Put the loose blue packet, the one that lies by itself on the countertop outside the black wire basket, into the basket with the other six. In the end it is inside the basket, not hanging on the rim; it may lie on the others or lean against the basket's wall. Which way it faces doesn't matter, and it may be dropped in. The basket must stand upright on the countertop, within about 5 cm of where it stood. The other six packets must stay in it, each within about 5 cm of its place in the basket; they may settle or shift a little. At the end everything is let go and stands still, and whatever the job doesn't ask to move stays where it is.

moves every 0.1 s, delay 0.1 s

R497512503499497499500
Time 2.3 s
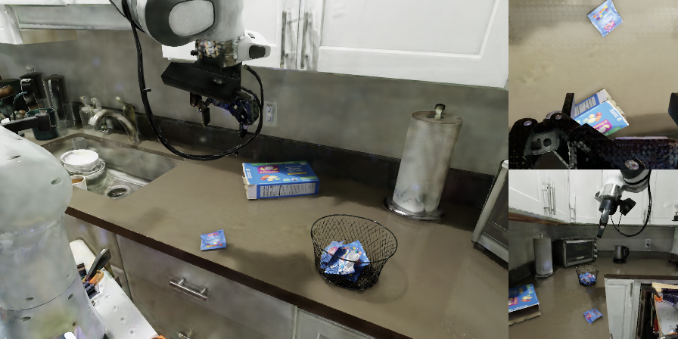C527 R484565421497595530411484542088e401473320

R493525505497494499500
R490538509496491498500
R490546512496489497500
R491548512496489497500
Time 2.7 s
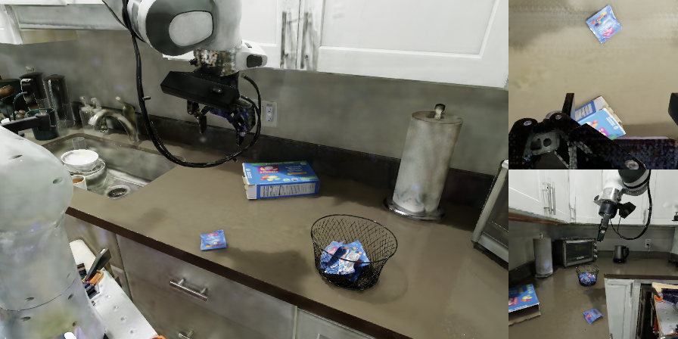C527 R481571422495596527409485538088e403472322

R492549512496489497500
R493549512496488496500
R493548512496488496500
R493548511496488496500
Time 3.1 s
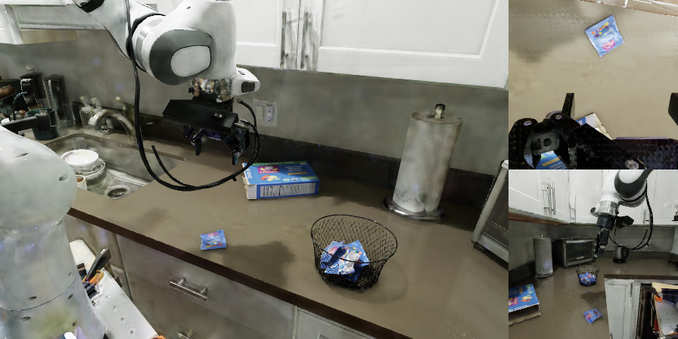C527 R478585425495597522405488529088e409469330

R493549511496488497500
R494548511496488497500
R495549511496488497500
R495550511496488497500
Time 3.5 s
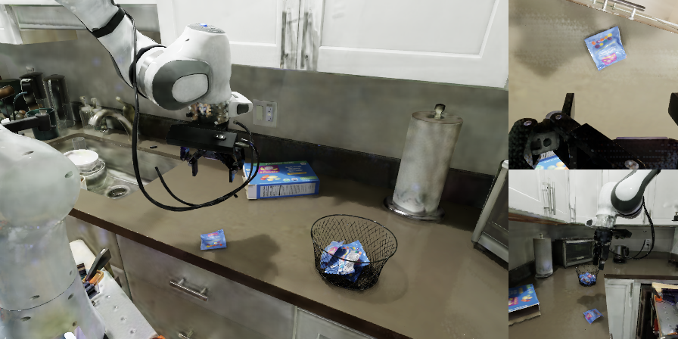C527 R475599427495599516402492519088e416467340

R495550510496489497500
R496551510496489497500
R497551510496489498500
R499550510496489498500
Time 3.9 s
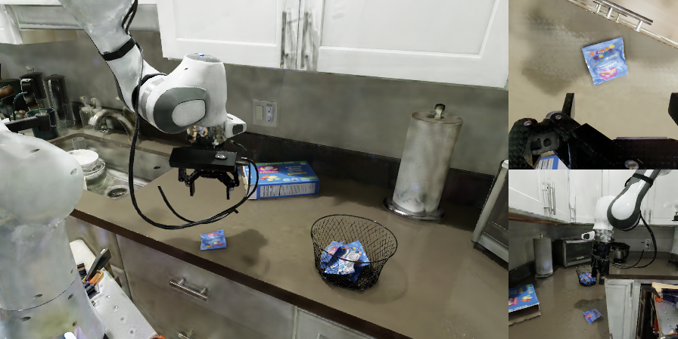C527 R472613428496599511401495509088e423468354

R501551511496488497500
R502551511496488497500
R502549510496489497500
R503537509498492497500
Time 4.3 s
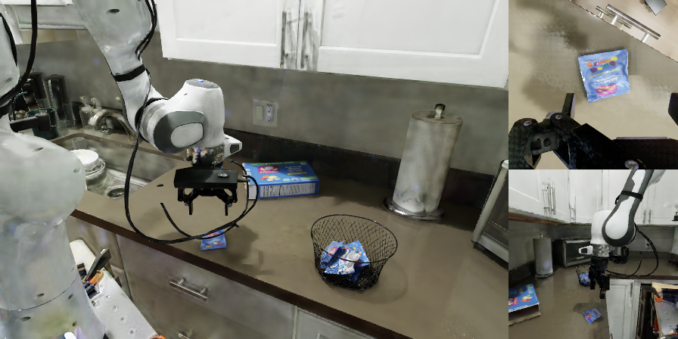C527 R470627429496600505400496498088e428472369

R504532508498493497500
R505527508499494498500
R505523507499494498500
R505520506500495498500
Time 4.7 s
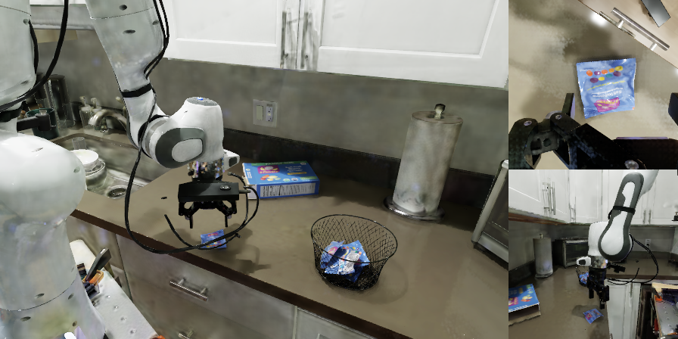C527 R470637430497600501400497491088e432477380

R505517505500495498500
R505514505500496498500
R506512504500497499500
R506511505501497499500
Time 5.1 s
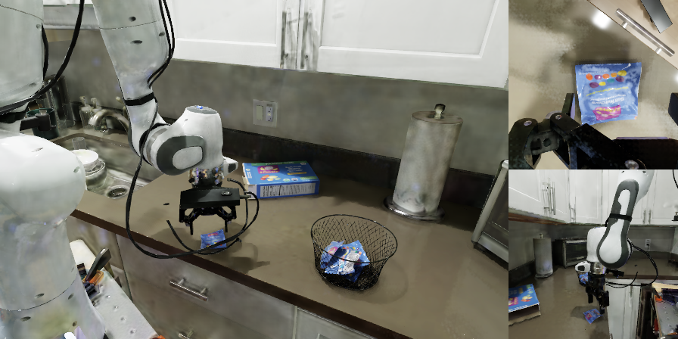C527 R470642430498600500401498487088e434480385

R506511505501497498500
R505510504501497498500
R505507503
R505504503
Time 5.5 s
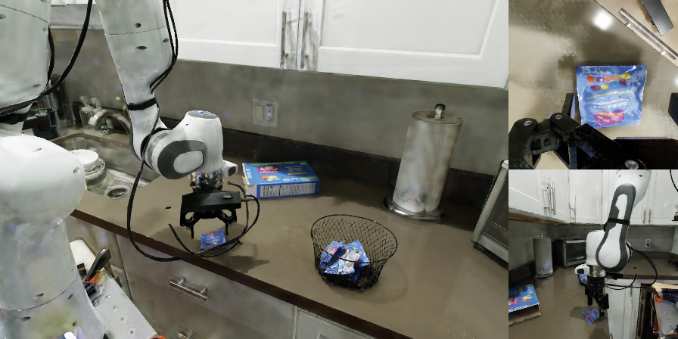C527 R470645430498600499401498485088e435482388

R505502504
R505500504
R504500503
R502500501
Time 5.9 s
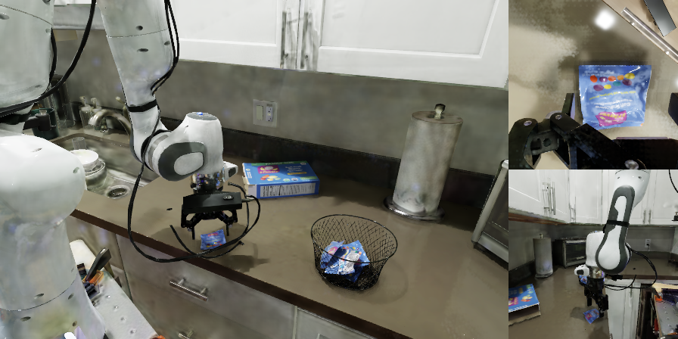C527 R471646431499600499401499484088e436482389

R501500500
hold
hold
hold
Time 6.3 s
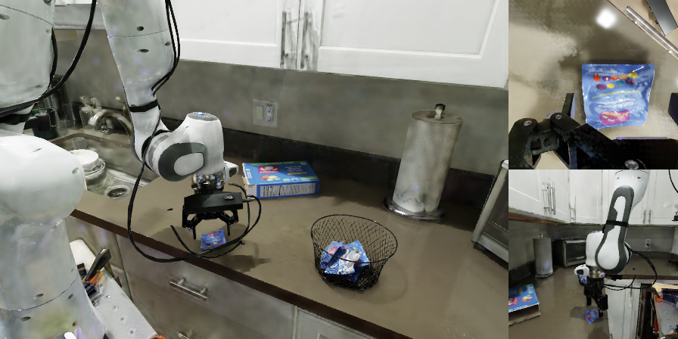C527 R471646431500600500401500484088e436483389

R500504502
R501507503
R502510504
R502511505
R503510504
R502510503
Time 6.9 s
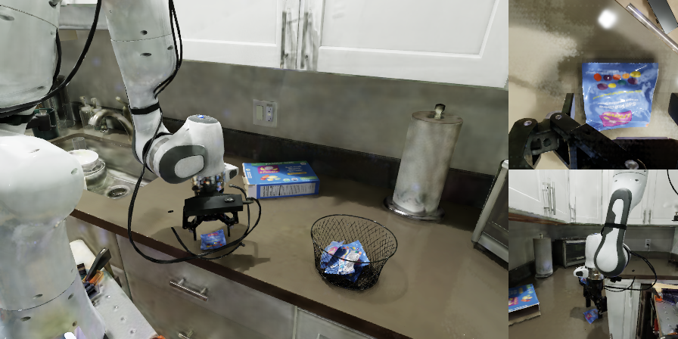C527 R471648432500600500401500484088e437484391

R502510502
R501507501
R501505501
R501502501
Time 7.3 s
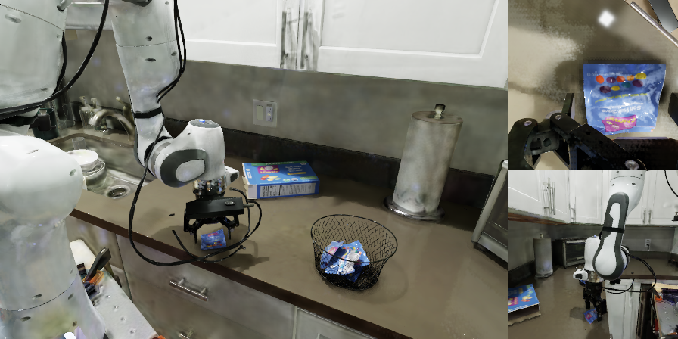C527 R471650432500600500401500484088e439486393

hold
hold
hold
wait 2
R500500500500500500460
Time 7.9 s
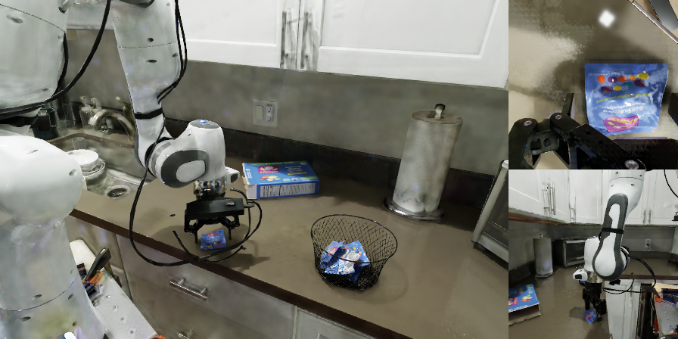C527 R472651433500600500401500484088e439487393

R500500500500500500460
R499500500500500500460
R499500500500500500460
R499501498499500501460
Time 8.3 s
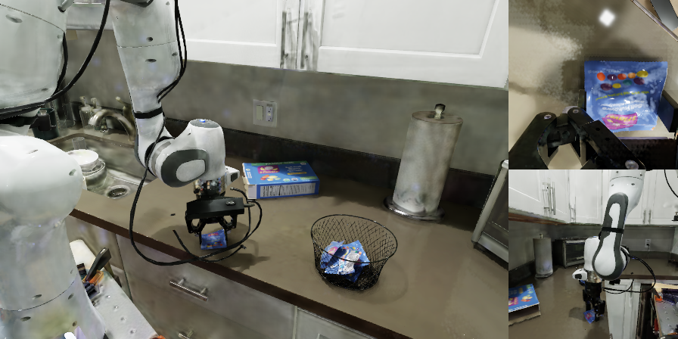C527 R472650433500600500401500484065e439486393

R500500500500500500500
hold
hold
R500500500500500500514
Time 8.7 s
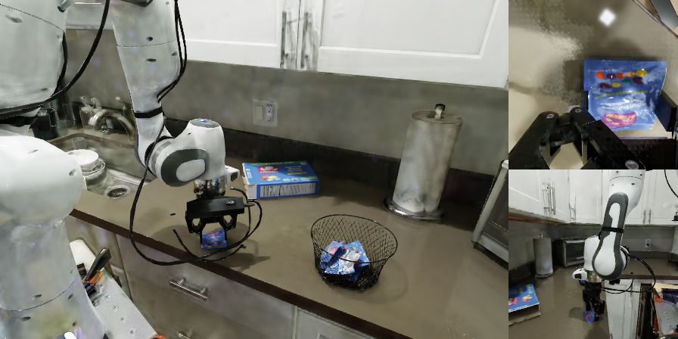C527 R472650433500600501401500484064e439486393

R505487499500500500460
R509475497500500500460
R524459491500500500460
R535446485499499501460
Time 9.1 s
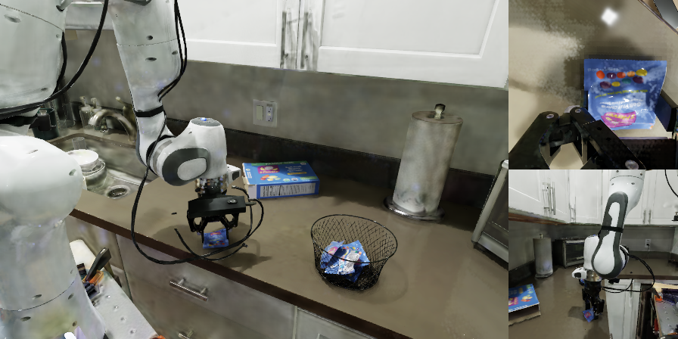C527 R474648434501600501401501485064e439485391

R545441480499499501460
R549441478499499501460
R545451478
R540460479
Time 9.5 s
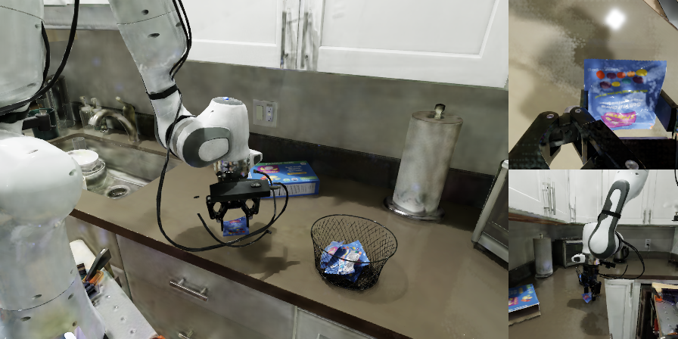C527 R489634429501600501401502485064e437479381

R536468480
R523479485
R524481486
R527481485
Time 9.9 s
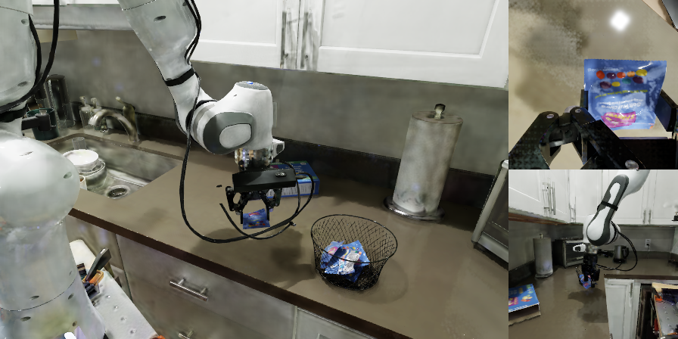C527 R501626425501600502401501485064e438476375

R533478483
R526481485
R528481484
R530482484
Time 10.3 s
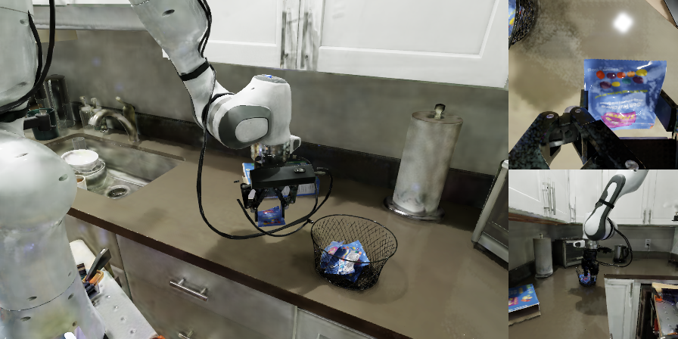C527 R511622421501600502401501485064e440476373

R536481482
R528485485
R531488484
R533490484
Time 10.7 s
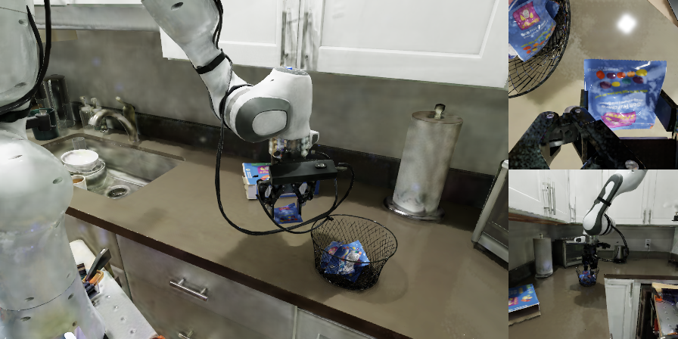C527 R520617418501600503401502485064e442476371

R539491483498499502490
R531494486
R533497486
R535499487
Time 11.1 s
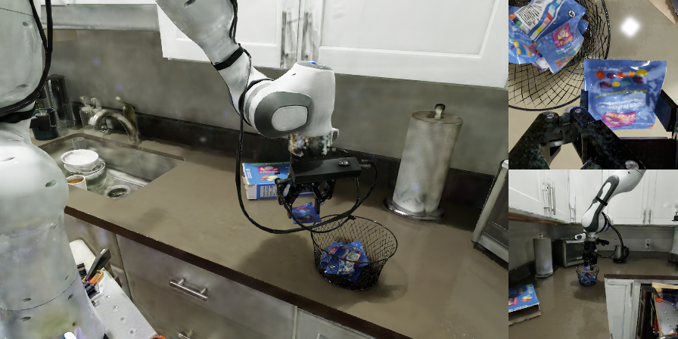C527 R531614413501600502401502484064e445477371

R541499486
R532500489
R533505488
R534510488
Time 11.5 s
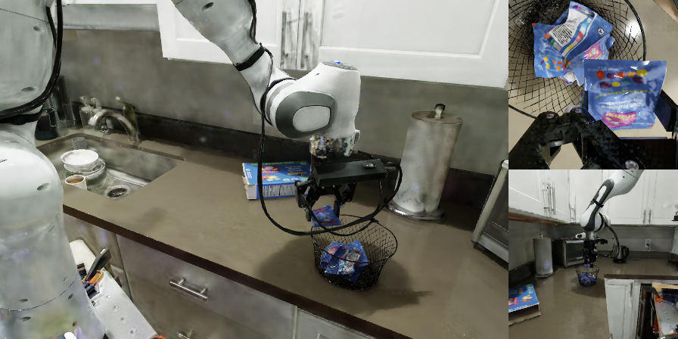C527 R541614409501600502401502484064e450480373

R536512488
R530511490
R523515494
R515518498
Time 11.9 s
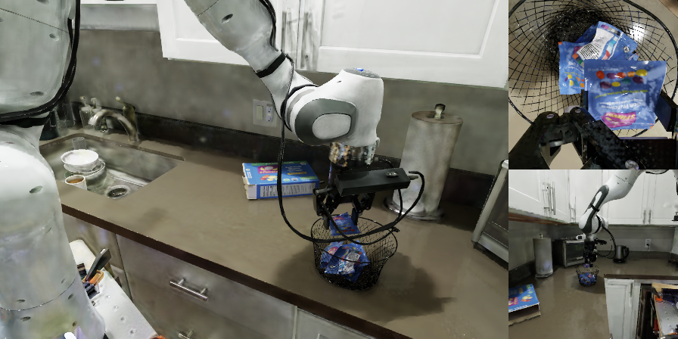C527 R551617405501600502401502484064e456484375

R510518500
R508517501
R507514501
R507511501
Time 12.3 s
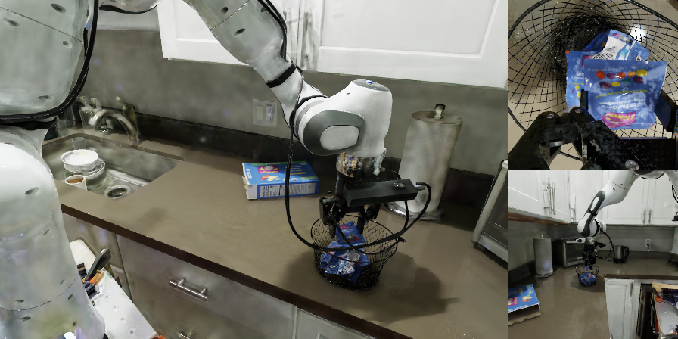C527 R554622404500600501401500484064e460488377

R507509500
R507508500
R507507500
R506507501
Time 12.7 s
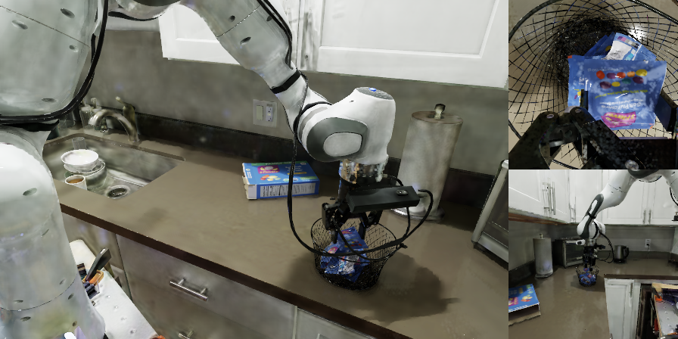C527 R555626404499600501401499484064e463490378

R505505501
R504503502
R503500502
R502499502
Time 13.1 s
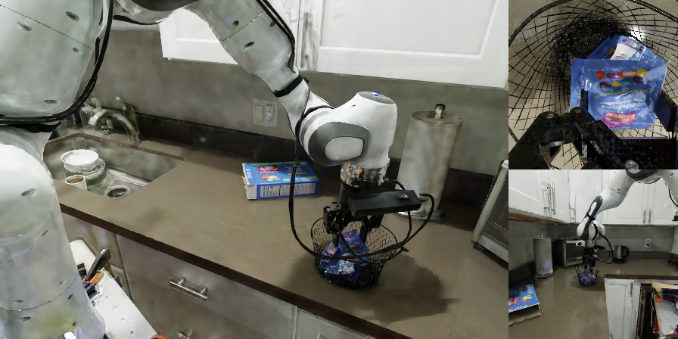C527 R556627404499600501401499484064e464492378

R502499502
R502499501
R502499501
hold
hold
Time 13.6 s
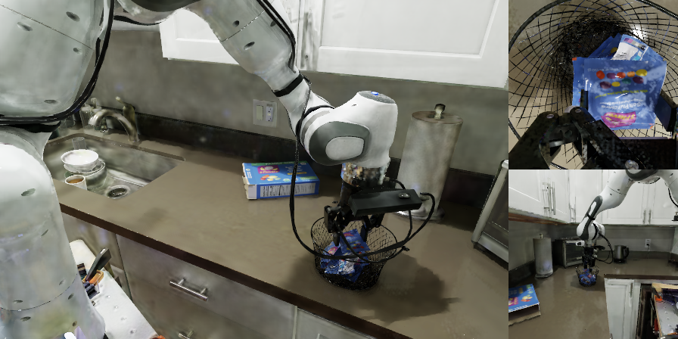C527 R557627404499600501401500483064e464492379

hold
hold
R499500500499500500525
R499500500499500500525
R499500500499500500525
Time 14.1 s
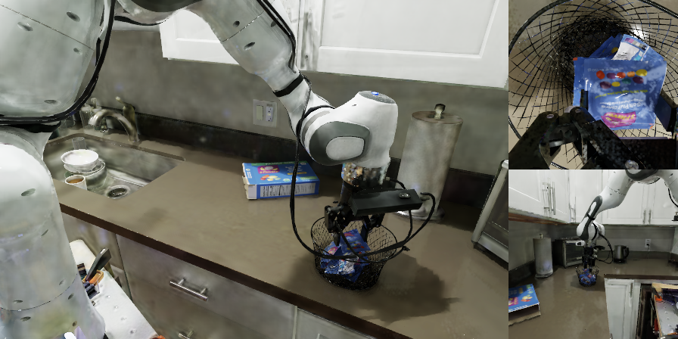C527 R557627404499600501401500483067e464492379

R500500500499501500518
R499500500499501500509
hold
hold
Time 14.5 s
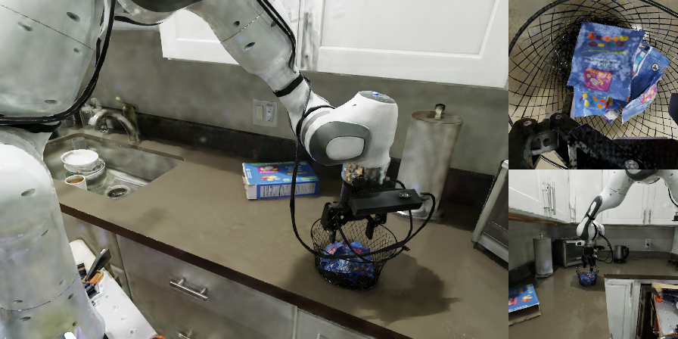C527 R557627404499600501401500483088e464492379

hold
hold
hold
hold
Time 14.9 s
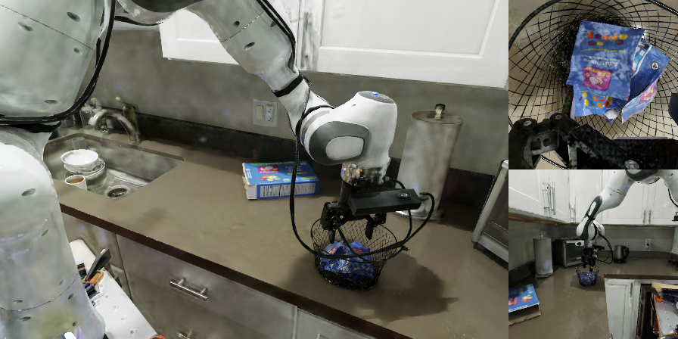C527 R556627405499600501401500484088e464492379

R500499498
R501484497
R501469498
R495449494
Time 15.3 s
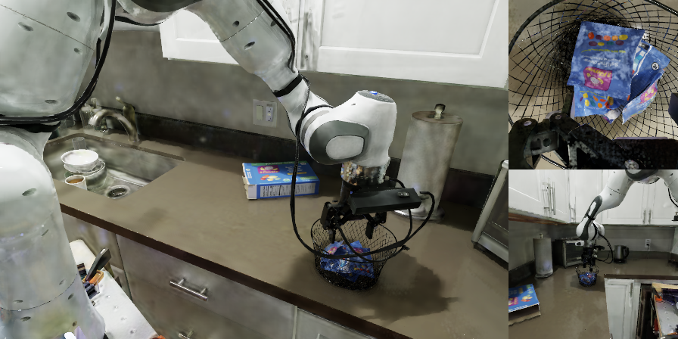C527 R557627404500600500401500484088e463491379

R488433490
R479430482
R470434475
R470455479
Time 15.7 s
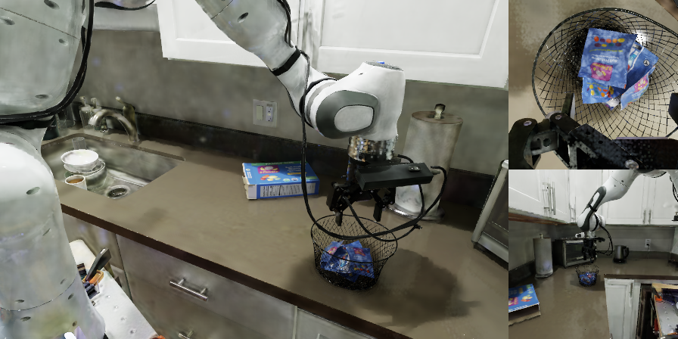C527 R558611402501600499401501484088e458486375

R473475486
R479490494
R483498497
R487499499
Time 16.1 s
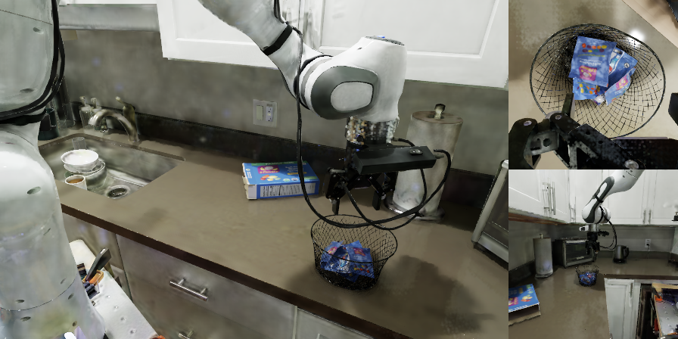C527 R554603397501600500401500485088e452480369

R491497499
R495495499
R498495499
R500496499
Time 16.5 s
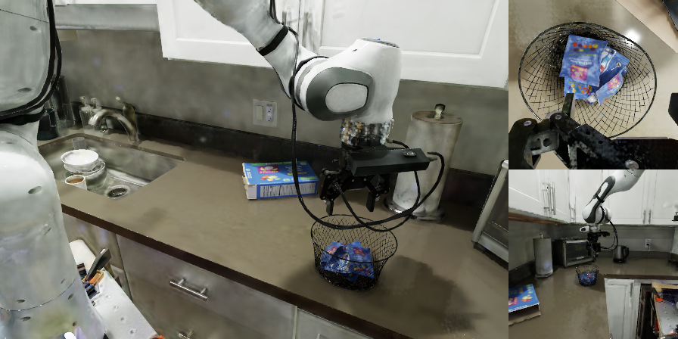C527 R551603397499600500401499484088e451479369

R501498499
hold
hold
hold
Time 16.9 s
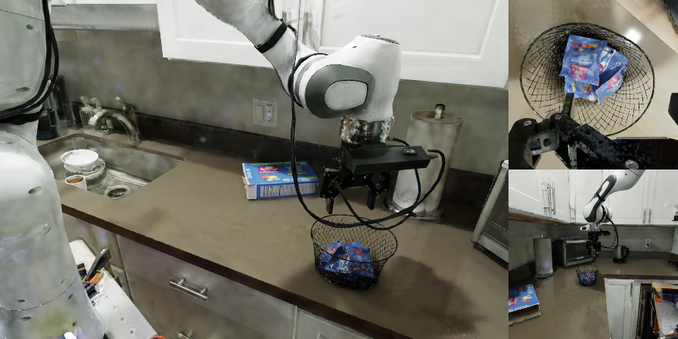C527 R551602397500600500401500485088e450478368

hold
hold
hold
R501501500
R501501500
R501501500
R501501500
R501501500
R501501500
R501501500
R501501500
R501501500
R502501501
R502501501
hold
R502500501
R502499501
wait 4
